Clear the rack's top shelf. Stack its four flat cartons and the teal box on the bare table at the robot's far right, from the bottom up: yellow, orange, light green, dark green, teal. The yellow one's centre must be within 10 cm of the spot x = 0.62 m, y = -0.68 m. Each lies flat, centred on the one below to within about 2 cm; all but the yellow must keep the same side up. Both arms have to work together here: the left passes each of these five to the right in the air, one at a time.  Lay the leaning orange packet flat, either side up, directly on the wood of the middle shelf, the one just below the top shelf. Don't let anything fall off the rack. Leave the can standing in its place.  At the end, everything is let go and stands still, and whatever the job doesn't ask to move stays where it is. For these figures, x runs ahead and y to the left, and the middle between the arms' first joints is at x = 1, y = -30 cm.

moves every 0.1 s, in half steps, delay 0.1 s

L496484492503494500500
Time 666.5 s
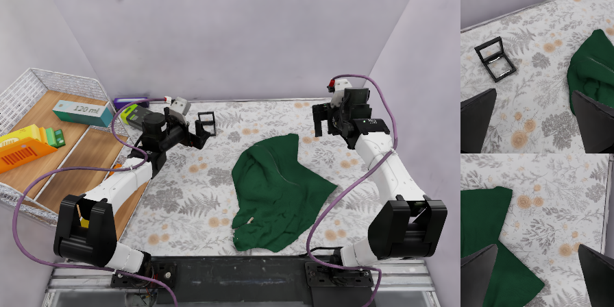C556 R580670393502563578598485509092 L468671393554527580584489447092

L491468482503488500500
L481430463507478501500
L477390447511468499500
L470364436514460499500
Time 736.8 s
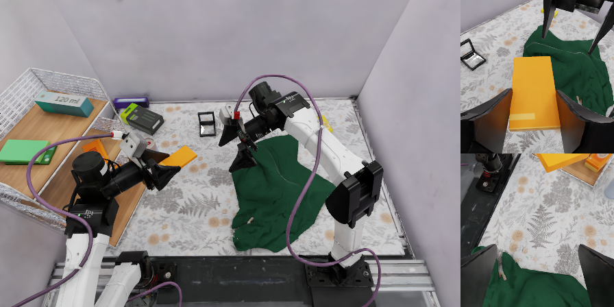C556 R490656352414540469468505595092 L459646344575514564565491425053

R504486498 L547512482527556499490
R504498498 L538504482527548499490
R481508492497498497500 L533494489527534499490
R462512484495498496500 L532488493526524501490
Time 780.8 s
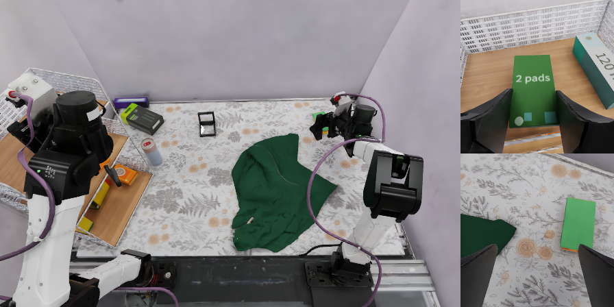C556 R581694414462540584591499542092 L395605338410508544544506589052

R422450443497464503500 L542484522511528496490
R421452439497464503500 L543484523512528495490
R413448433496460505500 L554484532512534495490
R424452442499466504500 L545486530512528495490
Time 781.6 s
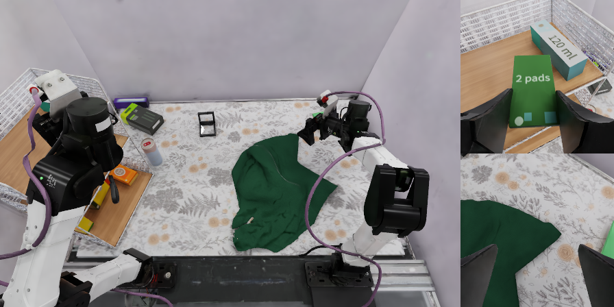C556 R563684402440540569576499565092 L407605343425509566567508574052

R427434444502464504500 L545486524512530492490
R427428444502464504500 L546490523515532492490
R418424436502460504500 L552492522515538492490
R428432443501464506500 L543490517516532490490
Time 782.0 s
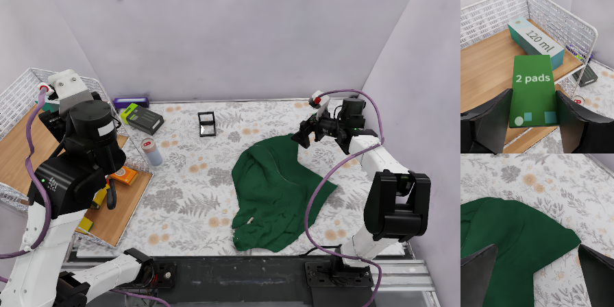C556 R554679396431541560566500575092 L413606346435510575576509565052

R429436438501464506500 L542490515516532490490
R427442434501462506500 L546496517516536490490
R417442428499458504500 L551504517513540490490
R406438422501454506500 L554504516515544489490
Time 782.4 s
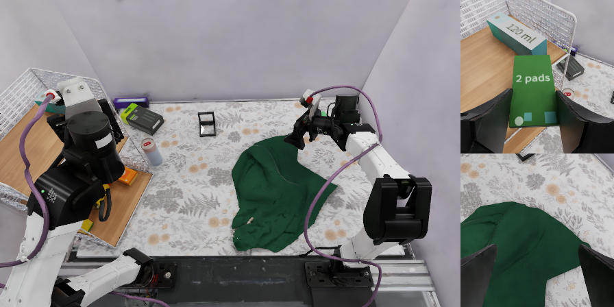C556 R545674390423541549554500584092 L417609346446511583584509553052

R408436420501454506500 L557498516515546489490
R415442418499456507500 L558498515516546490490
R416444417498454506500 L558496515516546490490
R416444417498454506500 L560498516517546488490
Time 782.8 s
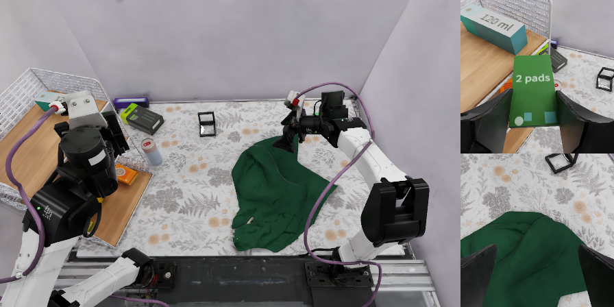C556 R532669383416541534537500593092 L422613345462512592593507537052

R419444419498456506500 L558496517515544489490
R417452418496454507500 L558494515517546488490
R420462418492456506500 L558488515517546488490
R423468420491456505500 L559488513519546487490
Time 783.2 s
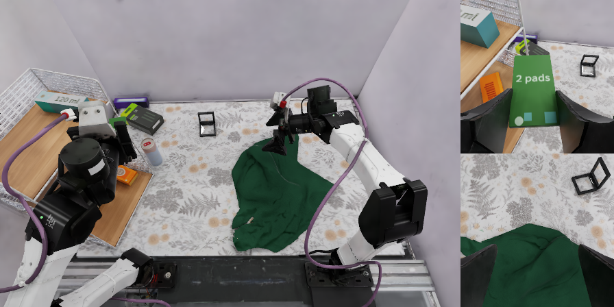C556 R520662375410540519519496598092 L428619346480514597598506520052

R422472422489456504500 L561484512519548487490
R422474419486456504500 L563484511520548488490
R425472419486456504500 L562482510520548488490
R426470417486456504500 L565480510522550490490
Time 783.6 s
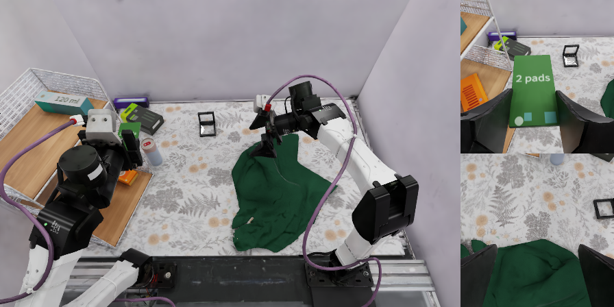C556 R508658367409541502500495600092 L433625347497517599600504502052

R426470417487456503500 L565478510522550490490
R430470418486458501500 L563474509522550490490
R440474422485460503500 L570478504523556491490
R449478426483464502500 L572482501525562489490
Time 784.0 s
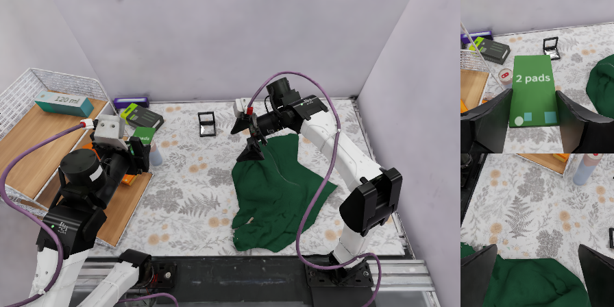C556 R498655360410541487483494598092 L438629348513518597599502486052

R472484440483474502500 L576490493525566489490
R487488453483484502500 L578492487526570491490
R499490460483490502500 L581490484526572493490
R501488467485492503500 L581490481526574493490
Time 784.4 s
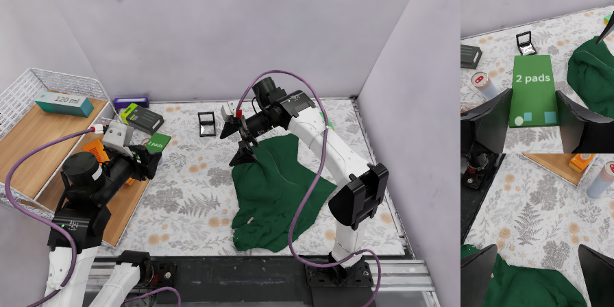C556 R491654355412542476471496596092 L446637347538519591592496462052

R499488470486492504500 L578490479528574495490
R499486470486492504500 L573496478528574495490
R498486475489494504500 L570500478528574495490
R497490482492496504500 L568504478525572495490
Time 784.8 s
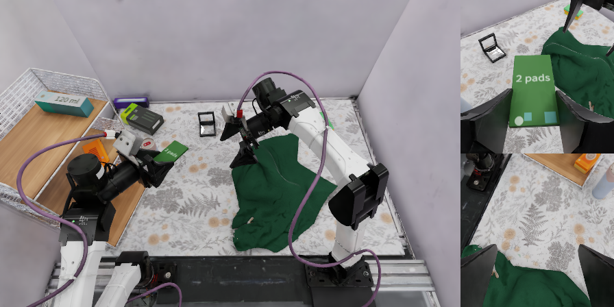C556 R492653353413541473470499595092 L454643345563516576577493437052

R496496489496496502500 L565508479525572495490
R499498494 L562510476524570496490
L552504478525560498490
L544496479525552498490
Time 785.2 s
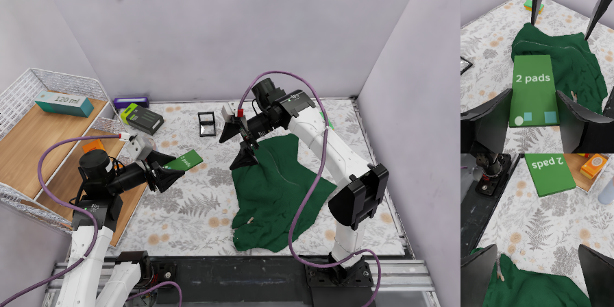C556 R491652351413539470468501595092 L462650343583513555556491418052

R477504494 L537488487525536498490
R458504488500496500500 L536484491525526498490
R446504484 L534484494523518498490
R460506492 L524482499520514498490
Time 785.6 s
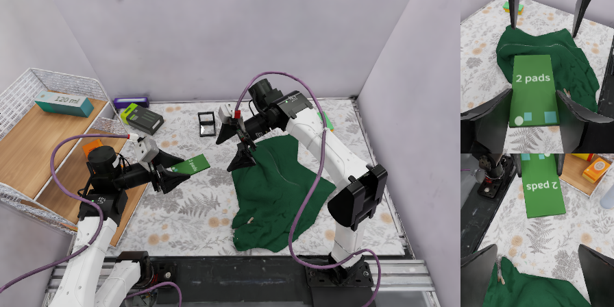C556 R489651349413538468466501594092 L466652342589511544545493411052

R466504503501502498500 L519482503517508498490
R472504508504504498500 L515484507514506499490
R471504507504504498500 L516484506513504497490
R472504505505504497500 L515484507513504497490
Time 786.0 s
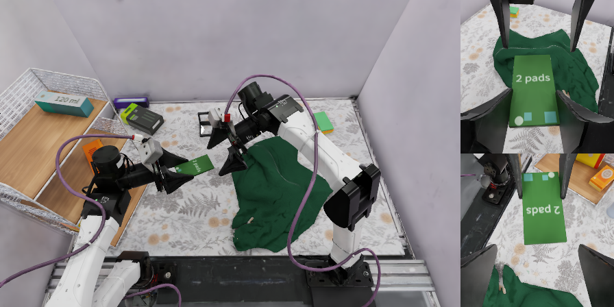C556 R483652346414537464462503593092 L469652342591510540541495409052

R474504507505504497500 L512484507513502497490
R477504512507506498500 L513486506511502496490
R478506513507506498500 L512486505511504496490
R480506515507508498500 L512486505511504496490
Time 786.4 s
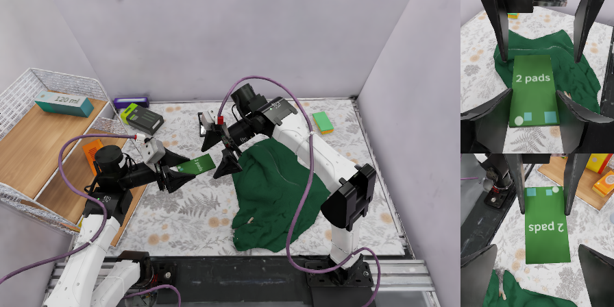C556 R479651344415536462460503592092 L470652343591510540541497409052

R483508514505508497500 L509484505511504496490
R489508517505508497500 L510484503510504498490
R493510518504508495500 L509484502510504498490
R496510520505508494500 L507484501510502498490
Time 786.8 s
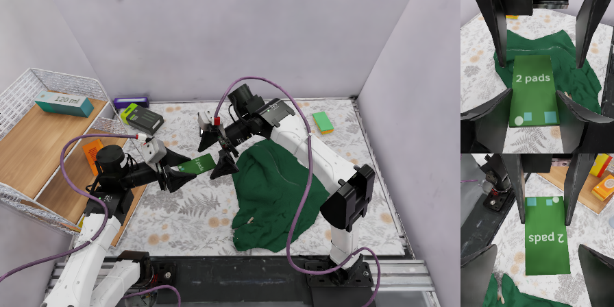C556 R477651343415536462460502592092 L470652343591510540541497409052

R496510520505508494500 L507482501510502498490
R497508519507508495500 L507482501511502496490
R500506513504506495500 L507484501508504496490
R499504507 L504486501508502496490
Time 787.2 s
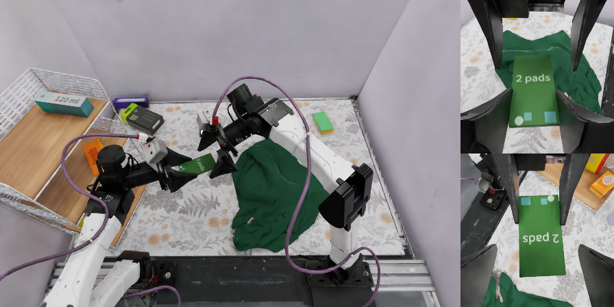C556 R477652344415538464462502592092 L471652343591509540540498408052

R499500504 L502492501
L501494498
hold
hold
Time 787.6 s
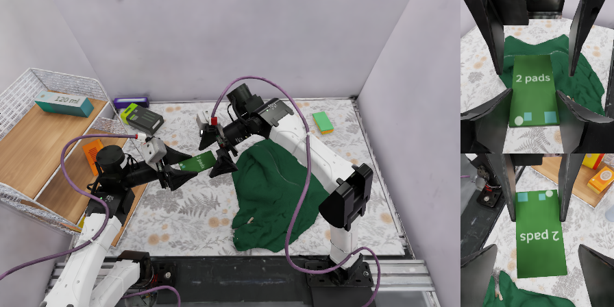C556 R477653345415539466463502593092 L471650344591507540540500408052

L501502496
L501502496
L500502497
L500504497
hold
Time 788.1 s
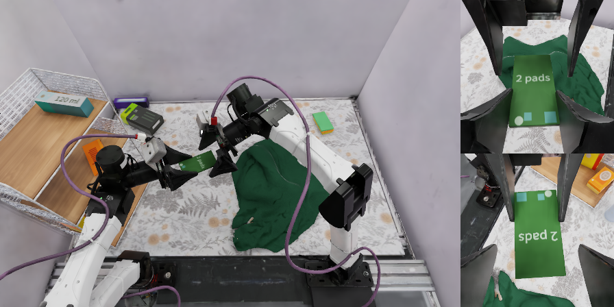C556 R477652345415539466463501593092 L471650344592506540540500408052

hold
hold
hold
R500500500499500502460
R500500500499500502460
